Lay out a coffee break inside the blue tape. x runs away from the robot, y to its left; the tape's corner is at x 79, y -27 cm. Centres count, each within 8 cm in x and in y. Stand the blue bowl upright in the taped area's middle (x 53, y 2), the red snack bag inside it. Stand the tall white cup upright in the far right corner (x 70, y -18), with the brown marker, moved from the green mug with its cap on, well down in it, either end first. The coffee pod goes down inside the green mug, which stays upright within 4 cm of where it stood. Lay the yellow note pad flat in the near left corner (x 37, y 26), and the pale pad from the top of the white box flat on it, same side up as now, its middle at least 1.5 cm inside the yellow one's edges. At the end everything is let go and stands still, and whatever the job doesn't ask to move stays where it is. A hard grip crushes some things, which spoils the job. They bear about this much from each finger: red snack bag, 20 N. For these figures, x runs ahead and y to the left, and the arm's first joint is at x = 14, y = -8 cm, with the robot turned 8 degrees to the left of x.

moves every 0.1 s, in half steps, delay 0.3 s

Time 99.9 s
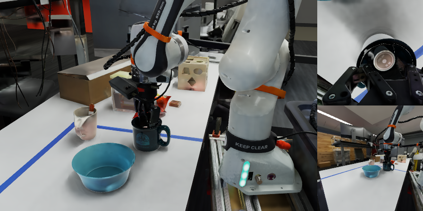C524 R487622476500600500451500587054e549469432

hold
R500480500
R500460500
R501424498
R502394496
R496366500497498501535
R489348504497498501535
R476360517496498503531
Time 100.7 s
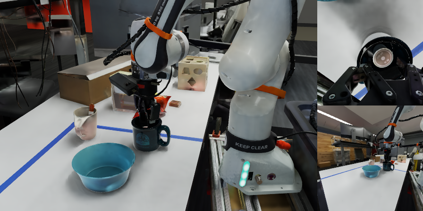C524 R487619476500600501451499587054e551468430

R463376531494496504522
R446416561493494505513
R432448587493490505500
R431492622496486505500
R431526649496482505500
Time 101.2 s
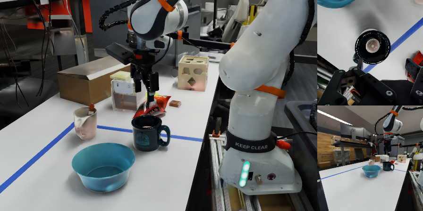C524 R486596479500600504451496587084e568470415

R454554666503476508500
R478570676508472511500
R511572658514472513500
R534566638518470513500
R542552607518474513500
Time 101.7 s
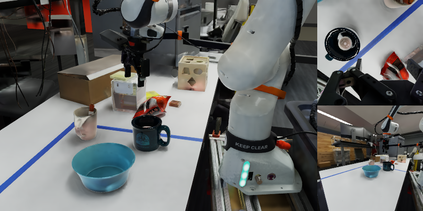C524 R476591501491599507446489583089e559468426

R544542579516476512500
R542534556515478511500
R539528543515480510500
R535524532514482509500
R532524526512484508500
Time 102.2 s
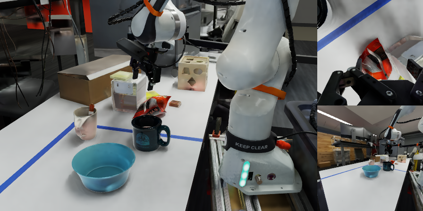C524 R483601523481597517436475573089e550469438

R525522521511486505500
R522520519512486503500
R521518517512488503500
R519518516510488503500
R517518515510490503500
